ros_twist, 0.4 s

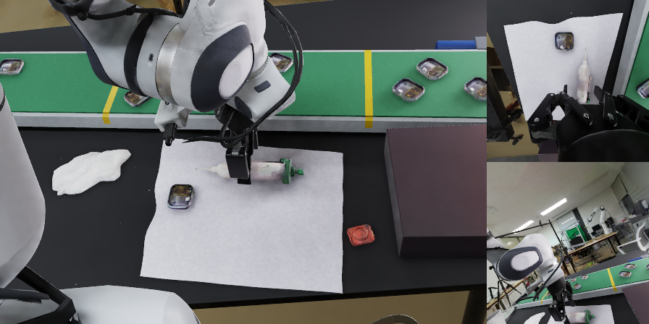R 454 -81 51, -1 2 -100, 100 -5 -1, 68. Camera -123 -204 748, 63 14 -76, 9 -99 -11

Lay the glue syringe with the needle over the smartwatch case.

twist: {linear: {x: 0.000, y: -0.002, z: -0.031}, angular: {x: 0.00, y: 0.00, z: 0.00}}
gripper: {position: 0.068}
